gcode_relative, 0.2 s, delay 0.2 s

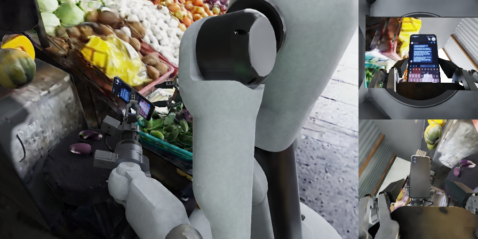R 366 14 131, 54 83 15, 37 -7 -93, 98. L 393 84 147, 68 -71 20, -34 -6 94, 78. Camera -181 541 687, 48 -58 -66, -77 -63 0

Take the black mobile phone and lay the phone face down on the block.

T1 G91 G1 X-2.1 Y-2.3 Z2.4 A1.2 B0.5 C-0.3 S98.4
T2 G91 G1 X0.8 Y-4.9 Z0.0 A-1.1 B-0.1 C-0.3 S61.1
